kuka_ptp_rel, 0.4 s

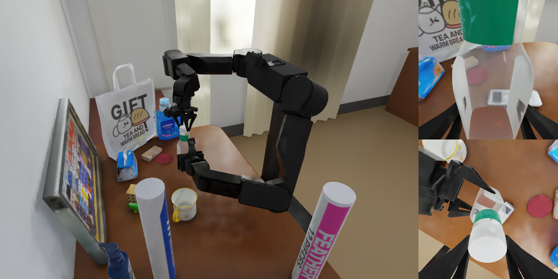R joints -87 30 88 -121 -98 -60 71, 484 -60 257, 9 19 -98, 51 -85 -12, 42. L joints 29 -22 -38 85 35 -58 -22, 495 -25 134, 2 -96 -29, -100 1 -9, 62. Torso joints 62. Base. Camera 735 830 826, -31 -76 -56, -93 38 0

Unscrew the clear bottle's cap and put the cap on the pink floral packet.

R: PTP_REL {A1 -1.65, A2 1.96, A3 2.69, A4 0.97, A5 3.29, A6 14.94, A7 1.46}
R: GRIP(0.0)
L: PTP_REL {A1 0.02, A2 0.00, A3 0.02, A4 -0.05, A5 0.09, A6 0.16, A7 -0.13}
L: GRIP(21.8)
